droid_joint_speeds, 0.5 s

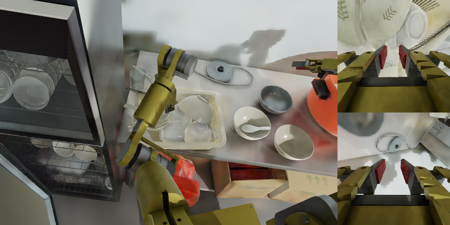R joints -68 83 -103 116 25 -82 34, 640 -308 262, 69 43 -58, -7 84 54, 35. L joints -135 -88 129 -73 -30 97 -145, 597 273 117, 14 -13 -98, 95 28 10, 27. Camera 38 465 939, 53 -20 -82, -20 -97 10

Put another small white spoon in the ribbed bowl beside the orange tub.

[0.00, 0.00, 0.00, 0.00, 0.00, 0.00, 0.00, 0.57, 0.02, 0.00, 0.00, -0.03, 0.02, 0.00, -0.01, 1.00]
